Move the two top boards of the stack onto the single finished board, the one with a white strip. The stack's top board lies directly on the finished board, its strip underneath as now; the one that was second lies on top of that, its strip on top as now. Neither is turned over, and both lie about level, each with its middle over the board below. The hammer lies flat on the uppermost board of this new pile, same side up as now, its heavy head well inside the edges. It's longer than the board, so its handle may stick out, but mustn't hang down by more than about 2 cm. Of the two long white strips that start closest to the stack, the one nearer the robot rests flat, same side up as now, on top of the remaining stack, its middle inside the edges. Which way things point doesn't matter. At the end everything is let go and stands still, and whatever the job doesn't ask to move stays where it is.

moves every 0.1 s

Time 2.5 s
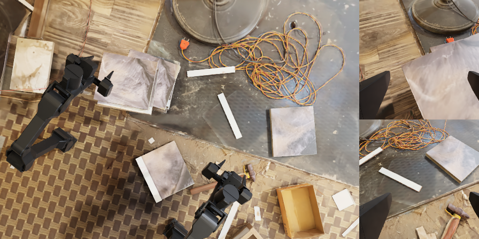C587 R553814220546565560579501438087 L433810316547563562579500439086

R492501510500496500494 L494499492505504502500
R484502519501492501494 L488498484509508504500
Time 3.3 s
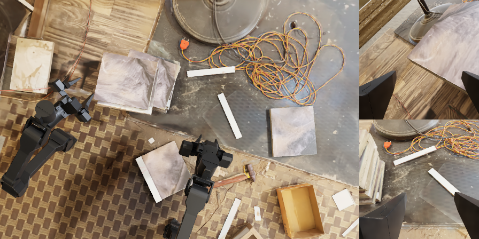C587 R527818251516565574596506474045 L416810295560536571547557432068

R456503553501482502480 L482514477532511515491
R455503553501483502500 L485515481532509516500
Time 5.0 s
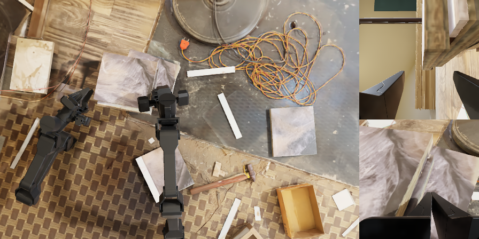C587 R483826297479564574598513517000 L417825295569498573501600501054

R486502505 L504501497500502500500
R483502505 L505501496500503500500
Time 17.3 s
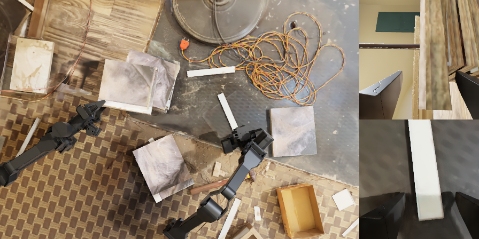C587 R567882253487588546596499529049 L431831284580499560501600499051

R499503501499499500460 L498500503500498500460
R500503499499500500460 L500501500500500500460
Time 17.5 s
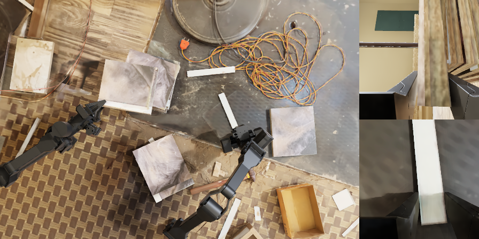C587 R567882254486588546595499530025 L431832284579499561501600499024

R500503499499500500476 L500500500500500500476
R500503498499500500478 L500499500500500499477
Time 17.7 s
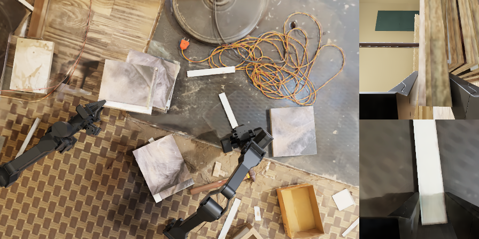C587 R567882254486588546595499530024 L431832284579499561501600500023

R501503499499500500478 L500499500500500499477
R500503499499500500478 L500501500500500500477
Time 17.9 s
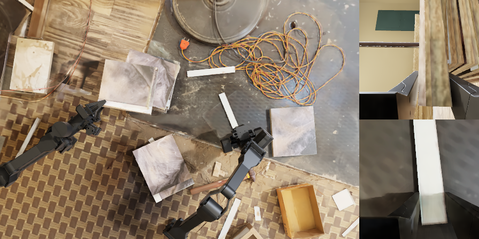C587 R567882254486588546595499530024 L431832284579499561502600499023

R500490497 L500491500
R501477494 L500483500
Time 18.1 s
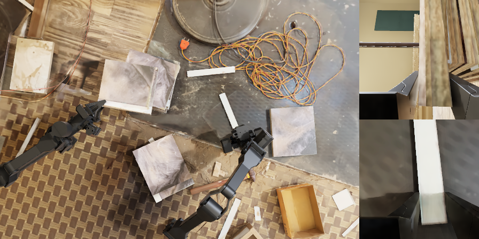C587 R567881253487589545595500530024 L431831285579501561500600499023

R501471494 L500479500
R500468496 L500478500
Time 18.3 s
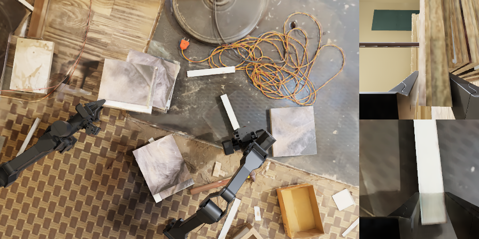C587 R568875252487589544596500529024 L431828285579502561499600498023

R500481499 L499483499
R500492500 L499491499
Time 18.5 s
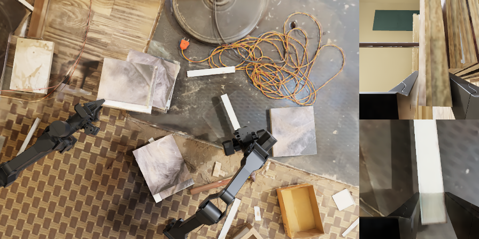C587 R568872251487589544596500530024 L431826285579502561499600498023

R500497501 L500496500
R500497501 L500496500
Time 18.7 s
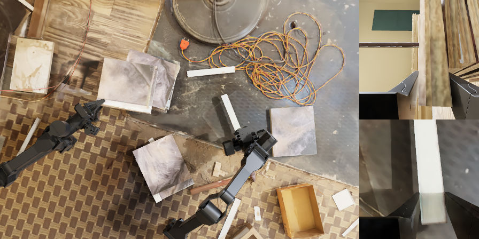C587 R568872251487589544596499530024 L431826285579502561499600498023

R500498501 L500495500
R500498501 L499495500
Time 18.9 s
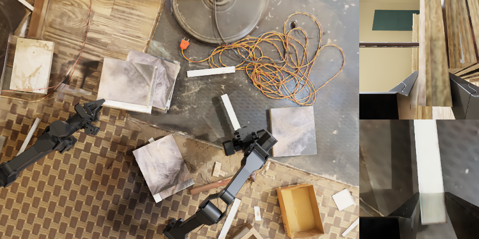C587 R568872251487589544596499530024 L431826285579502561499600498023

R500498501 L500496500
L500498499
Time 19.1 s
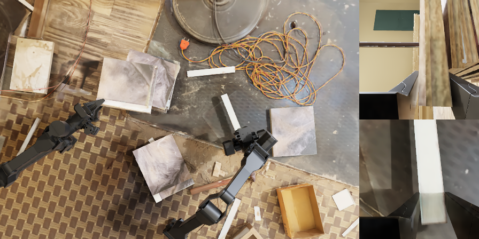C587 R568872252487589545596499530024 L431825285579501561500600499023

hold
hold
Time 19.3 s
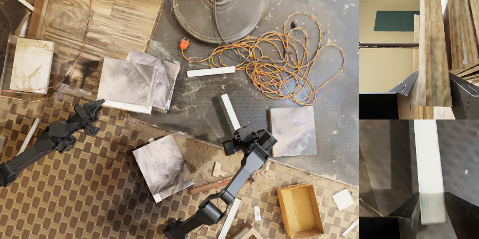C587 R568872252487589545595499530024 L431825284580501560500600499023

hold
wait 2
L504499489500505499490
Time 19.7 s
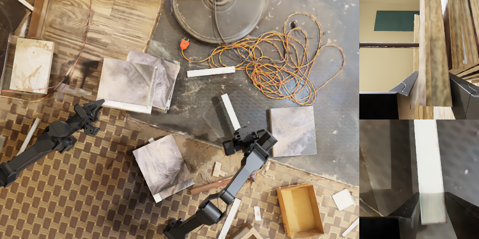C587 R568872252487589545595499530024 L431825284580501560500600499023

L508499478500510500490
L514498462499518500490
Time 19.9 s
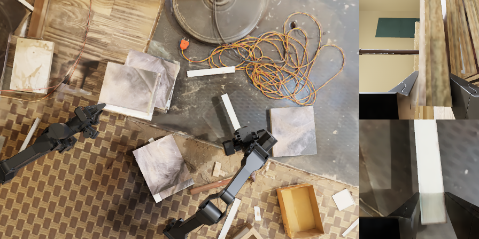C587 R568872252487589545595499530024 L433824278585501553500600498023

L518498451499524501490
R492492502499503500490 L520498444499527501490
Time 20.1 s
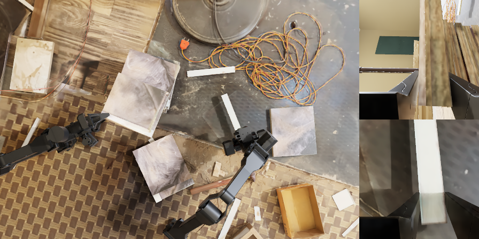C587 R568871252487589545596499529024 L437824268593501537499600498023

R483484506499505500490 L519497443499528500490
R470471510497509500490 L520498443499527501490
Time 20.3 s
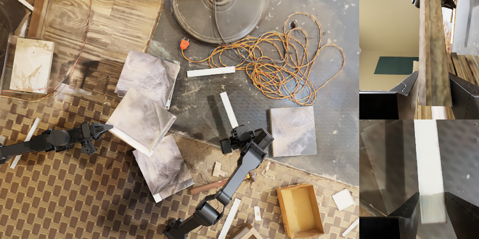C587 R563867253489589544597499526024 L441824256598502518499600497023

R462463512496512500490 L520500443498526501490
R456457514497515500490 L522507443497525503490
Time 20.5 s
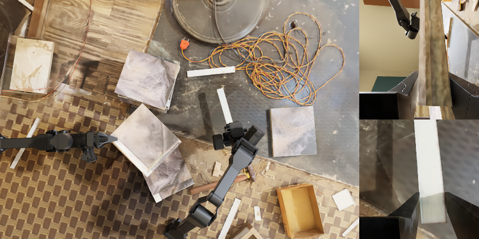C587 R555859256494590542599499517024 L445824244600503499497600496023

R454456514499515500490 L523513446495523506490
R454454514500515500490 L522527457492517510490
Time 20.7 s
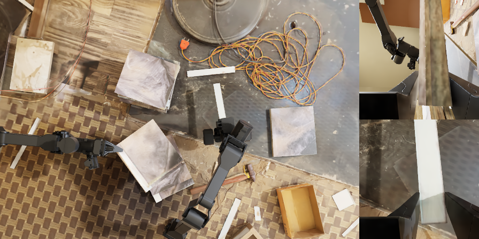C587 R546850259498591542600499507024 L450827234598508484491599493023

R454454514501515500490 L521538468491511513490
R451457514503513500490 L518547481491505514490
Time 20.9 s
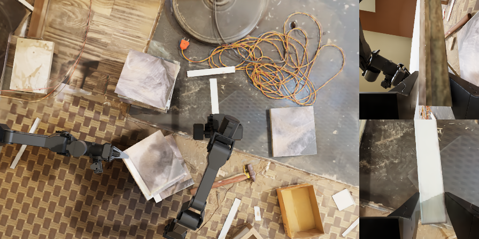C587 R537840262503590543600498496024 L454835228596516477481597487023

R449461514503511501490 L515550488491501515490
R444468514503505501490 L510543494493500511490
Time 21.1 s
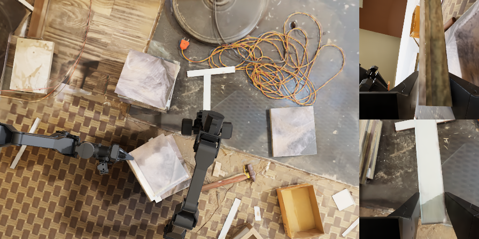C587 R526833266506589545599498490024 L457845227594524476471594481023

R441474513503502501490 L506534496496500506490
R437485511502495501490 L503524499
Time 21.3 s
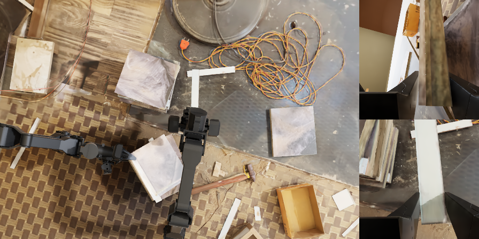C587 R513828268505588547600499491024 L458851226593526476469593479023

R436491511502491501490 L501519499
R435498510501487500490 L500511500
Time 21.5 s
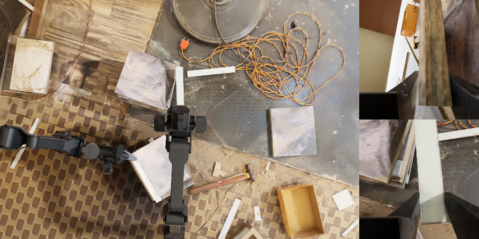C587 R500826270501588548600500499024 L458854226593526475469593479023

R435501509500486500490 L499505500500500501490
R443505509500487500490 L499504500500500503514
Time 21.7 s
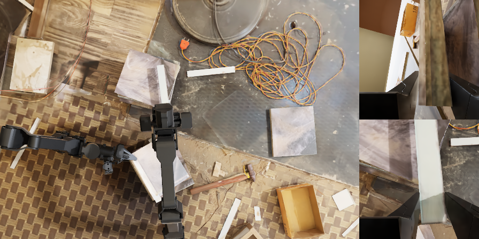C587 R487827272496588548600500509024 L458855226593527475468592479023

R452507509500489500490 L500505500500500503509
R472512509500494499490 L500511500500499506519
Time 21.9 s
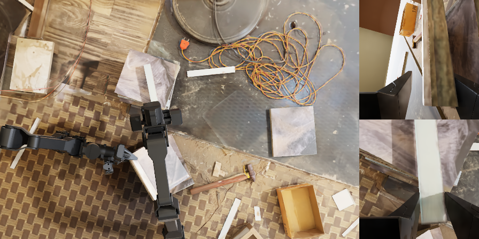C587 R479829274493588548599500515024 L458855226593528475467592479036

R487515509 L500518501501498510500
R497516507 L500521501501498512516
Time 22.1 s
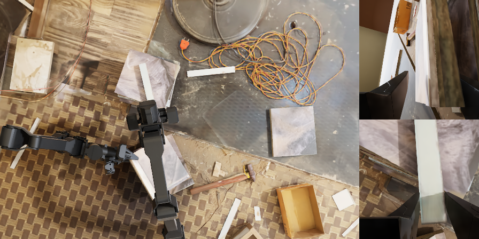C587 R477831275493588548599499516024 L458858226591534477461590479046

R499516506 L499521501501498511507
R500510503 L499520500500498511516
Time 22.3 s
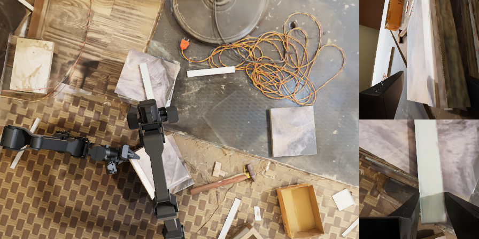C587 R476834276493588548599499516024 L459862226589540478455587478056

R500503501 L500520501501498511507
R500501500499500500530 L500520501501498511516
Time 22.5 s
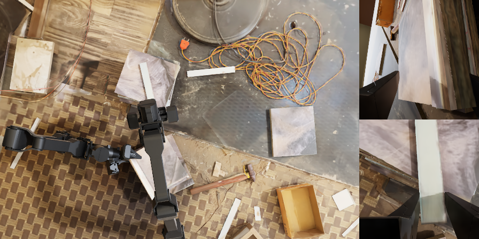C587 R476834276493588548599499516024 L459865226586546479450584478067

R500501500499500500530 L499521501501498511507
R500501500500500500528 L499520501501498511514
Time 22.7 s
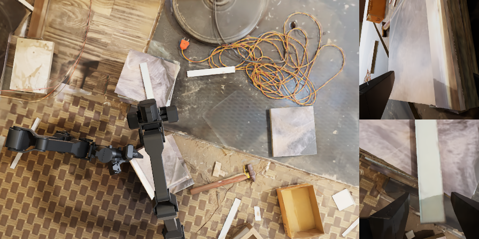C587 R476834276493588547599499516051 L459868226583552481445580477077

R501501500500500500507 L499518501502498510505
L498512500501499506505
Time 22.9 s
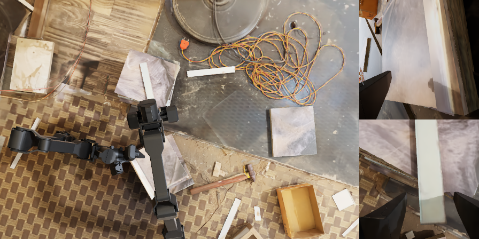C587 R476835276493588547599499516052 L460870226581556482441578477082

L497507500501500503500
L497505501
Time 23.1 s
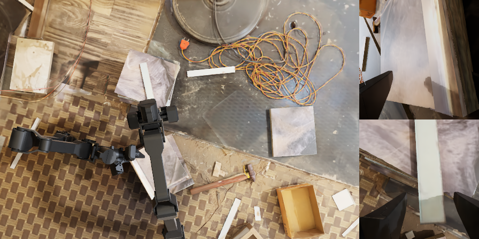C587 R477834276493588547599499516052 L460871226581556483441577477081

L497505501
L497505501
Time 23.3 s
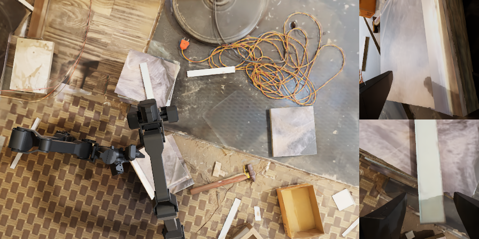C587 R477834276493588547599499516052 L460871226581557483441577477081

L497505500
L497504500
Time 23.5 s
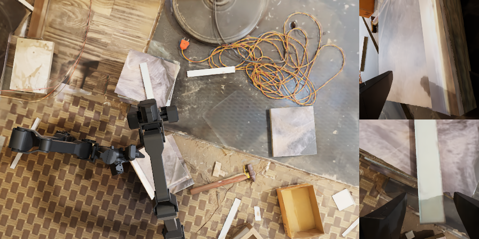C587 R477834276493588547599499516052 L459871226580557483440577478081

L498502501
hold
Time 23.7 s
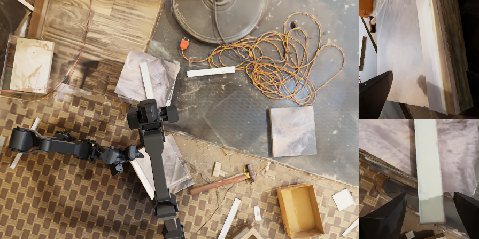C587 R477835276493588547599499516052 L459872226580558483440576478081

hold
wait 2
R502490493 L489499499
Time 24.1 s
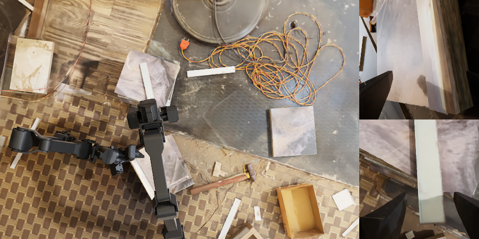C587 R477834276493588547599499516052 L458871226580558482440577478081

R504481485 L477499496
R514478480500503500500 L472485497500502502500
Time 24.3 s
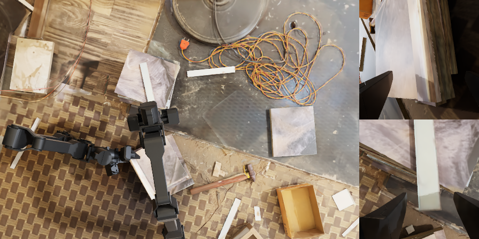C587 R478830273493588547599499516052 L453870225580557482440577478081

R523482478499505501500 L472471499500504503500
R542495476499511501500 L481461508500501501500
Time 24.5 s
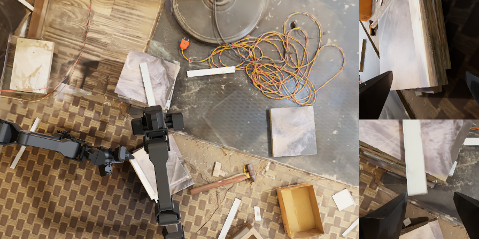C587 R484827268495588547599500511052 L448864225578560480437575480081

R555503475500515501500 L489457517500496498500
R562510473499518502500 L496462531499489494500
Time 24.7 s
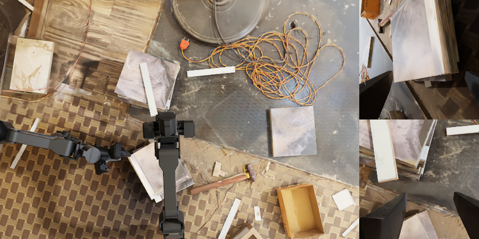C587 R496828263500588547600500500052 L446855230580558484440577477081

R563511471498519502500 L498469540498485492500
R561515468496521502500 L500474545499482491500
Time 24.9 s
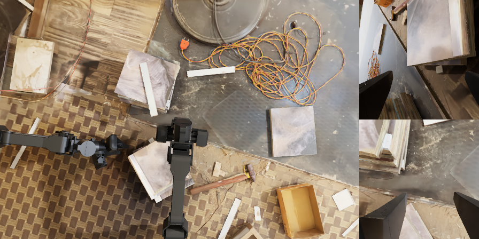C587 R509831257505589544599502486052 L446850238585553493448580469081

R559520465494521503500 L500473544499482491500
R555525462492522505500 L500478537500485492500
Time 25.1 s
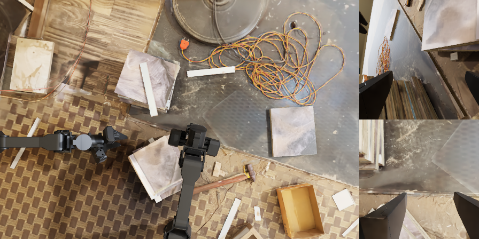C587 R520835249509592539596503471052 L446845247588547503457582463081

R552528461490523507500 L500482531500487493500
R548532459488524508505 L500491515500493497500
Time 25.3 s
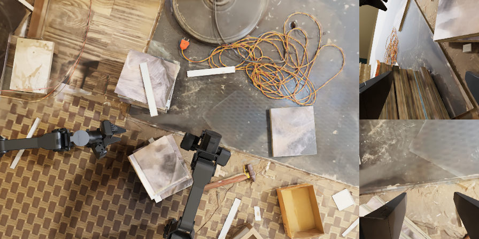C587 R531841241511595530589504455053 L446842252589544510463584461081

R546535458487524509505 L500496505
R545536457487525510505
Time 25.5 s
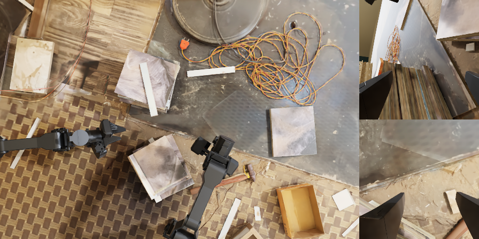C587 R540848232509598520580505440057 L446841252589543510464584460081

R544536456488526511500
R544537456488527512500
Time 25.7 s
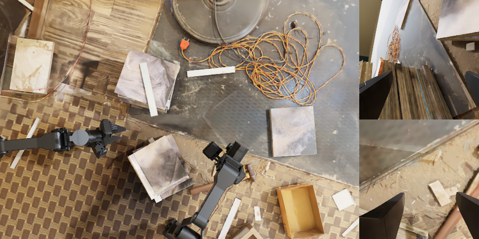C587 R549855223504599510567505426057 L446841252589543511464584460081

R544537457488527513500
R542534459490526512506
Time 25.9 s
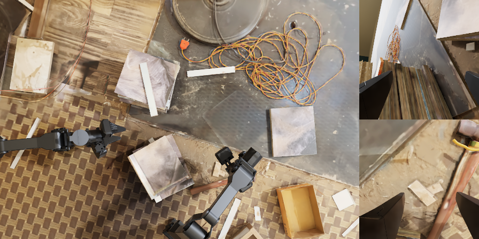C587 R557863215496600501551503414059 L446841252589544511464584460081

R540532461491525511506
R530524471493519509500
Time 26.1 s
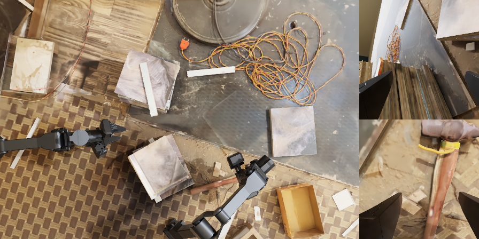C587 R565869207489599497536501407063 L446841252589544511464584460081

R521517479495513507500
R510507491498506503500
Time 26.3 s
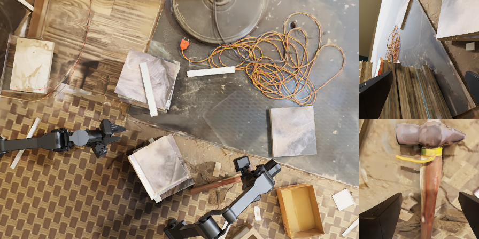C587 R568872203485599495529499404063 L446841252589544511464584460081

R504502498
hold
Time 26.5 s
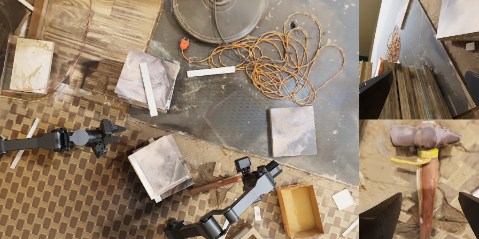C587 R569872203484599495528499404063 L446841252589544511464584460081

hold
hold
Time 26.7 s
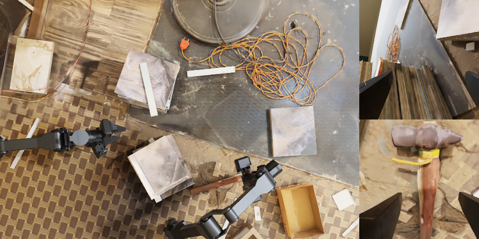C587 R569872203484599495528499404063 L446841252589544511464584460081

hold
R499511500
R498522500
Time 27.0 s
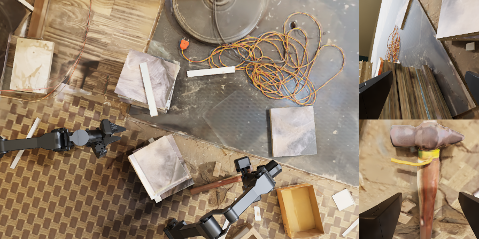C587 R568874203484599495528499404063 L446841252589544511464584460081

R498526500
R498523500
